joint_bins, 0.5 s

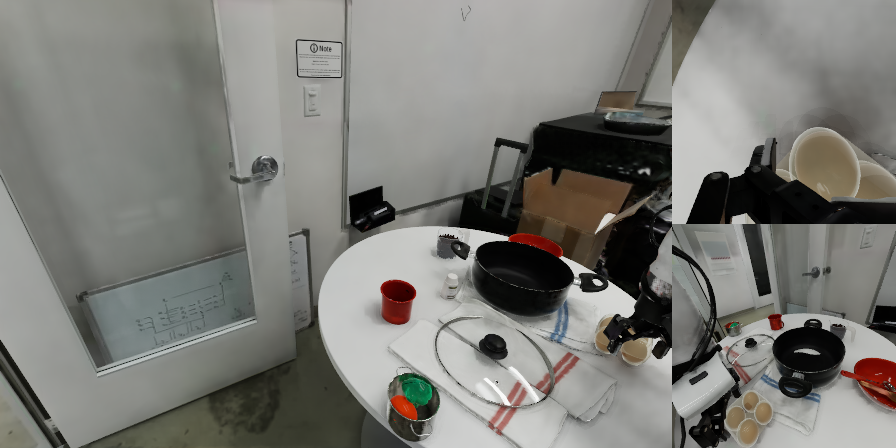R joints -11 56 -9 -140 -22 196 46, 350 -112 33, -2 -1 -100, 66 75 -3, 84. Camera 329 717 612, 72 -52 -46, -58 -81 1

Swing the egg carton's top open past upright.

127 120 129 124 128 125 128 255
